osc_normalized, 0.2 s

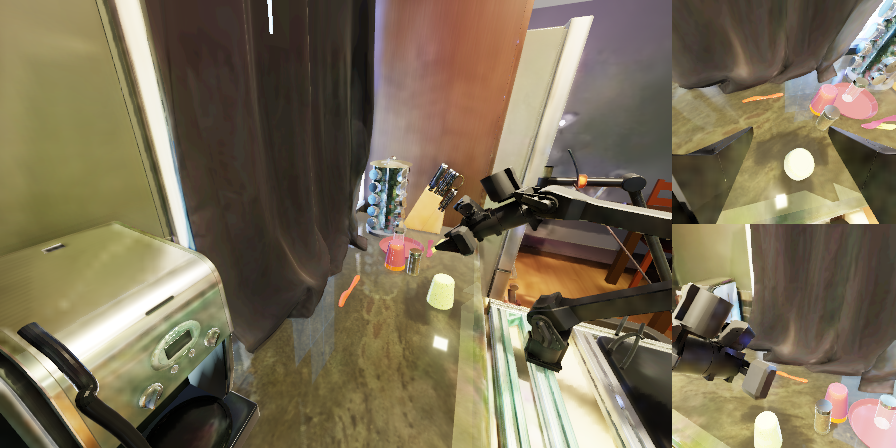R 259 -62 216, 78 -10 -62, -13 -99 0, 86. Camera 214 616 523, 45 -80 -39, -87 -49 0

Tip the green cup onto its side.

[-0.158, -0.046, -0.255, -0.002, -0.031, -0.049, -1.00]
